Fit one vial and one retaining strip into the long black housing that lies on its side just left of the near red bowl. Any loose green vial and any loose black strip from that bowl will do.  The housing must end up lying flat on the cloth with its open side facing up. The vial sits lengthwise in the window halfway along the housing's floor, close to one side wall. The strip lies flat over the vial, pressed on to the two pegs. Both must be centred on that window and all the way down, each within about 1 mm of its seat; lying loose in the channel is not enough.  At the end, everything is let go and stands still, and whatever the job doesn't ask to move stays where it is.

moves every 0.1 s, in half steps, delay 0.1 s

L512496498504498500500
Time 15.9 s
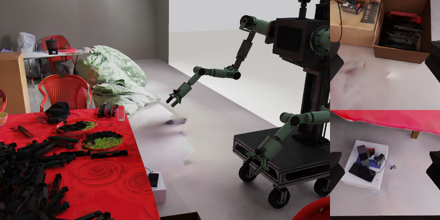C520 R504697809430566472462499592078e633654867 L603713611433570473462499592076e733656660 E500536

R500500496 L525494497509498499500
R500500496 L548486493517494500500
L568480486525490501500
L587476483532488500500e575482448
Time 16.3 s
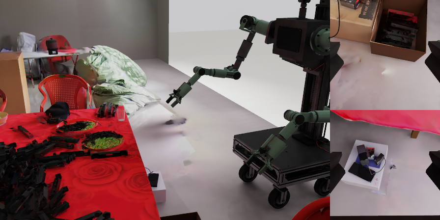C520 R504697810430566472462499592077e633654867 L609711611433571478458489590076e738655657 E500536

L598472481537486500500e583476443
L610468477540486501500
L617466478545484501500
L619464477545484501500
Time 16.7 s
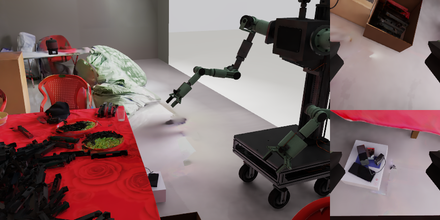C520 R504697810430566472462499592077e633654867 L629704606434575492449463578076e755650647 E500536

L618462480543484500500
L613466481541486499500
L604468481539486500500
L590472484534488501500
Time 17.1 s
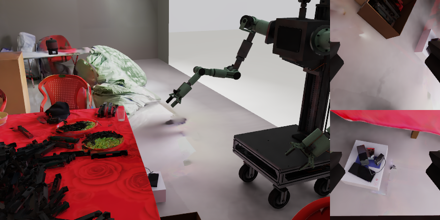C520 R504697810430566472462499592077e633654867 L653696602433574508441441555076e772641639 E500536

L579476486530490501500
L555482492520494499500
L536488497513496499500
L517496500506498500500
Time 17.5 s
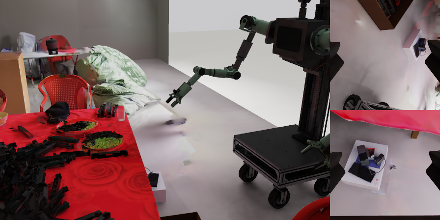C520 R504697809430566472462499592077e633654867 L667691598431571517438431538076e782635637 E500536

L508500501
L502500505
L502500505
L503502503
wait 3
B505502495
B510504491
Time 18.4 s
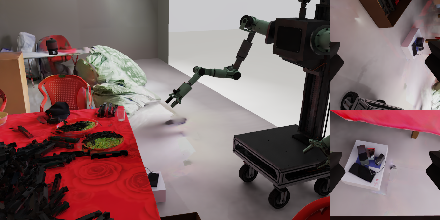C520 R504697809430566472462499592077e633654867 L668691598431570518438431537076e782634637 E500536

B514505487
B517506486
B518507484
B519507484
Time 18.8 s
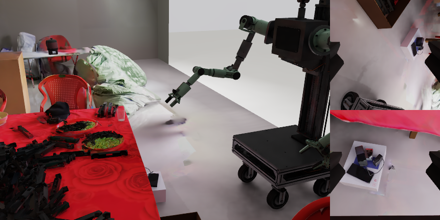C520 R502697811430566473463499593077e632654866 L663691597432571519439431538076e778634634 E500536

B519507484
B519508484
B519508484
B519508483
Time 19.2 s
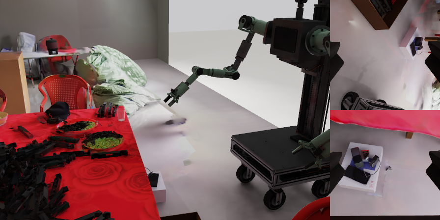C520 R499697814429566475466499594077e631654865 L654691596432571521440431540076e770634629 E500536

B519507483
B519507484
B519507484
B519507484
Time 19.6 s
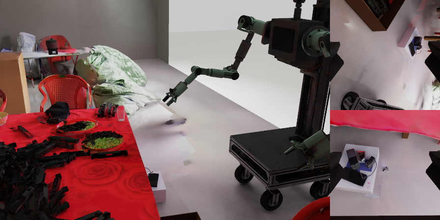C520 R497697818428566477469499595077e630654865 L644691594433571523441431542076e761634624 E500536

B519508484
B518508483
B518508483
B518507483
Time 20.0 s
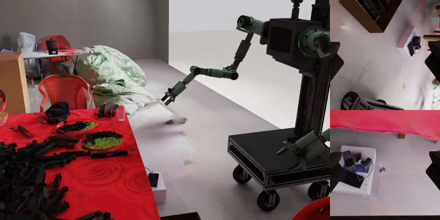C520 R494697821428566479472499596077e628654864 L635691593434571525442431543076e753634619 E500536

B519507483
B519507484
B519507484
B519508484
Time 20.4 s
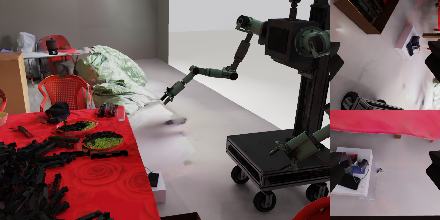C520 R492697824427566482475499597077e627654863 L625691593434571527444431545076e744634615 E500536

B519508484
B519508484
B518508484
B518507484
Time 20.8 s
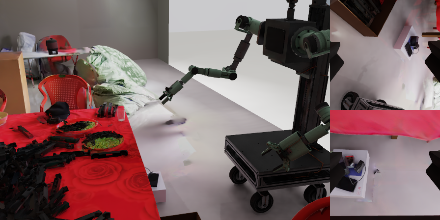C520 R489697827427566484478499597077e626654862 L616691592435571529445431547076e735634611 E500536

B518507483
B518507483
B519507483
B519508484
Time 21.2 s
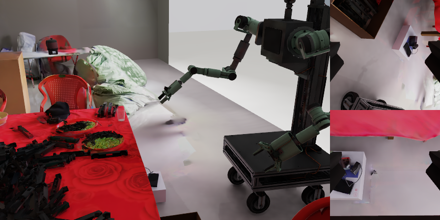C520 R487697831426566486481499598077e625654862 L607691592436571531447431548076e726634607 E500536

B519508484
B519508484
B519508484
B518507483
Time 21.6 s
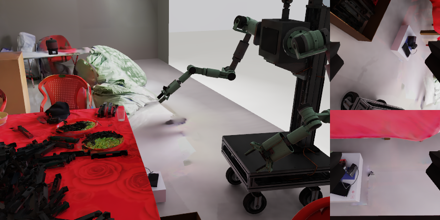C520 R485697834426566488483499599077e623654861 L597691592437571533448431550076e717634604 E500536

B518507484
B518507484
B518507484
B519508484
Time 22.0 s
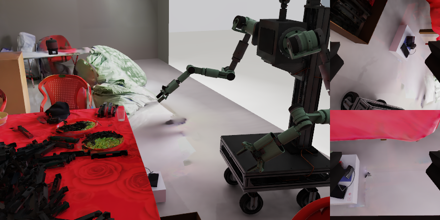C520 R483697838425566490486499599077e622654861 L588691592438571534450431551076e708634600 E500536

B519508483
B519508483
B519508483
B518508484
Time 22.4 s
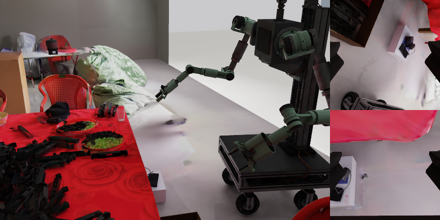C520 R481697842425566493489499599077e620654860 L578691593439571536451431553076e699634597 E500536

B518507484
B518507484
B518507484
B519507483
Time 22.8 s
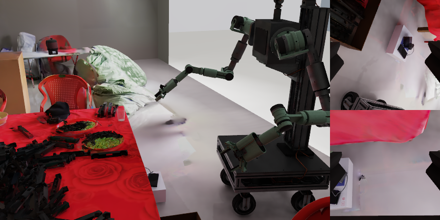C520 R479697845425566495492499600077e619654860 L569691594440571538453431554076e690634595 E500536

B519508483
B519508484
B519508484
B518508484
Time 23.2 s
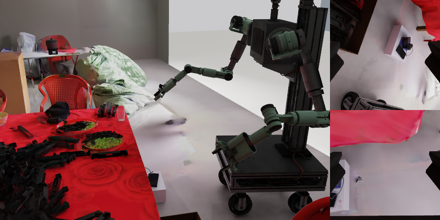C520 R477697849425566497495499600077e618654859 L560691595441571540454431556076e680634592 E500536

B518508484
B518507483
B518507483
B518507483
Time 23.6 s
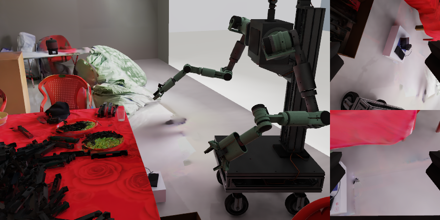C520 R475697853425566499498499600077e616654859 L550691596443571542456431557076e671634590 E500536

B518507484
B519507484
B519507484
B519507484
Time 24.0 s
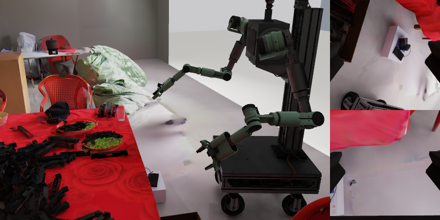C520 R474697857425566502501499600077e615654858 L541691598444571543458431558076e662634588 E500536

B519507484
B519506483
B519506483
B519506484
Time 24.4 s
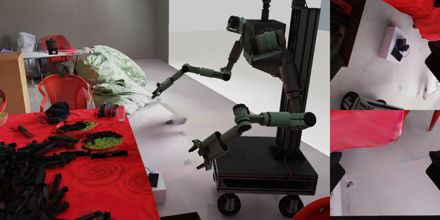C520 R473697860425566504504499600077e614654857 L532691599445571545460431560076e652634586 E500536

B519505484
B519505484
B519505484
B519505483
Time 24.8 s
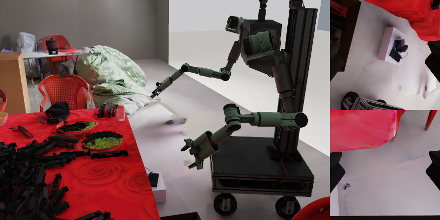C520 R471697864425566506507499600077e612654857 L523691602447571547461431561076e643634585 E500536

B519506483
B519506483
B519506484
B520506484
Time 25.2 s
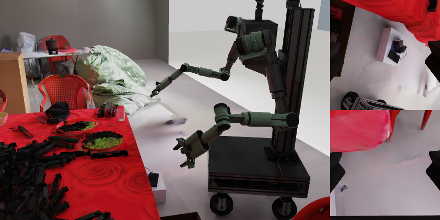C520 R470697868425566508510499599077e611654857 L514691604448571548463431562076e633634584 E500536

B520505484
B520505484
B519505483
B519506483
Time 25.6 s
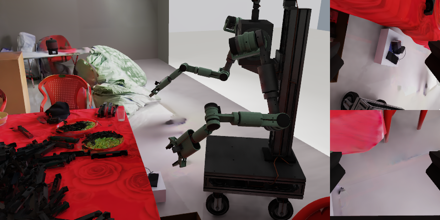C520 R469697872426566511513499599077e609654857 L505691607449571550465431563076e623634583 E500536

B519506484
B519506484
B519506484
B519506484
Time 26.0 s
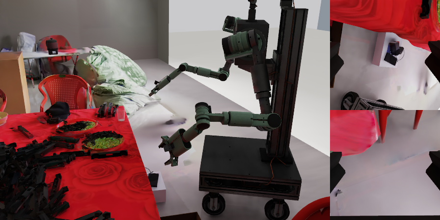C520 R468697876426566513516499599077e608654856 L496691610451571551467431564076e614634582 E500536

B519505483
B520505484
B520505484
B520506484
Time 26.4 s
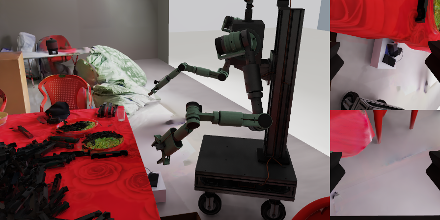C520 R468697880426566515519499598077e607654856 L488691613452571553469431565076e604634582 E500536

B519506483
B519506483
B519506483
B519506484
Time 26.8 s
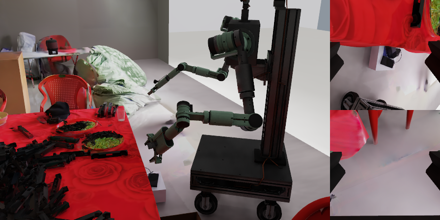C520 R467697884427566517522499597077e605654856 L479691617454571554471431566076e594634582 E500536

B520506484
B520506484
B520505484
B519505483
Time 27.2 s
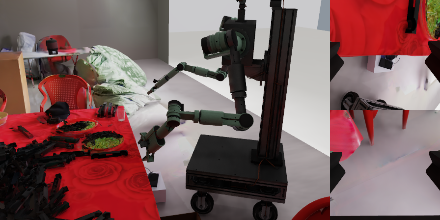C520 R466697888427566519525499597077e604654856 L470691621456571555473431567076e585634582 E500536

B519505483
B519506484
B519506484
B519506484
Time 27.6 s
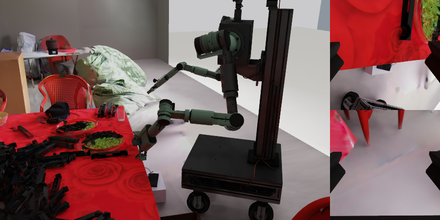C520 R466697892428566522528499596077e602654856 L462691625457571557475431567076e575634583 E500536

B519506484
B519506483
B520506483
B520506483
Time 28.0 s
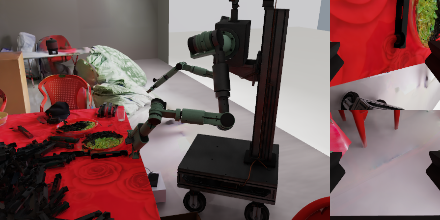C520 R466697896429566524531499595077e601654856 L454691629459571558477431568076e566634584 E500536

B520506483
B520506484
B519506484
B519506484
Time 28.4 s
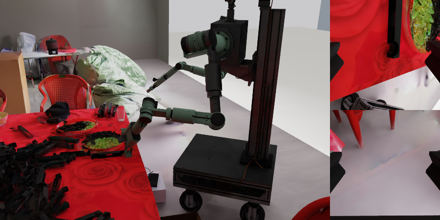C520 R465697900430566526534499594077e599654856 L445691634461571559479431569076e556634585 E500536

B519506484
B519505484
B519505484
B515504488
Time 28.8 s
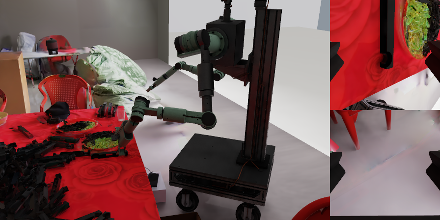C520 R465697904430566528536499593077e598654856 L437691638463571560481431569076e547634587 E500536

B510503492
B506501495
hold
hold
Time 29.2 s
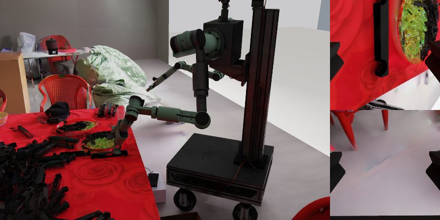C520 R465697907431566529538499592077e597654856 L433691641464571561482431570076e541634588 E500536

hold
hold
hold
L496512510500500500460
L492524523500502500460
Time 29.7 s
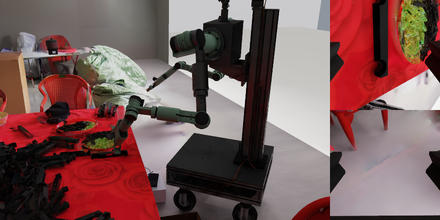C520 R465697907431566529538499592077e597654856 L432691642464571561482431570072e540635589 E500536

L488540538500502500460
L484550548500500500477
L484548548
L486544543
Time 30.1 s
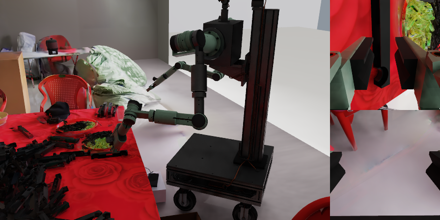C520 R465697907431566529538499592077e597654856 L430700649464571561483431570022e538639594 E500536

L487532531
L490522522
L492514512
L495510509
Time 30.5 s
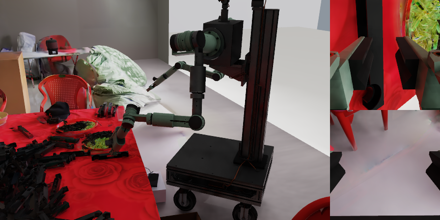C520 R465697907431566529538499592077e597654856 L428706655464571561483431570023e535642598 E500536

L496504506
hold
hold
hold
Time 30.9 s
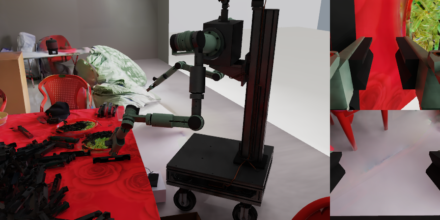C520 R465697907431566529538499592077e597654856 L427707656464571561483431570023e535643599 E500536

L504490489
L508480479
L517484462500502500500
L522490449
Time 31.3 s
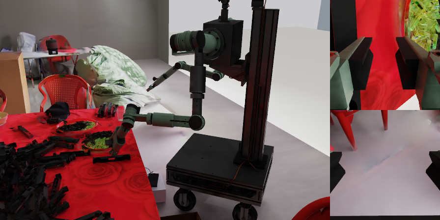C520 R466697907431566529538499592077e597654856 L428705654464570561483431570023e536642598 E500536

L525498441499502498500
L526504439
L514510466
L501514497
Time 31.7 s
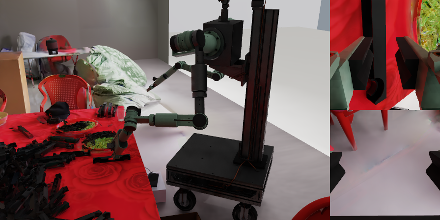C520 R466697907431566529538499592077e597654856 L433705643465571561484431571023e539638593 E500536

L494512511
L493512514
L495508509
L499502503
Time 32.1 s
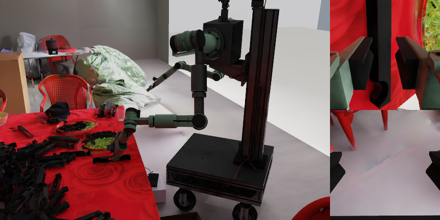C520 R466697907431566529538499592077e597654856 L432707644466571561484431571023e538639593 E500536

hold
hold
L495506504
L493510509
L491516515
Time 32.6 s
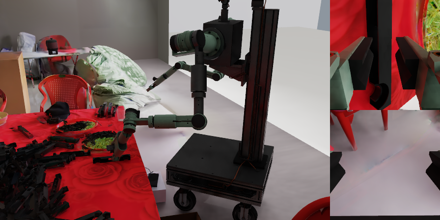C520 R466697907431566529538499592077e597654856 L431708644466571561484431571023e538639594 E500536

L488522518
L488520518
L492514517
L496506511500502500477
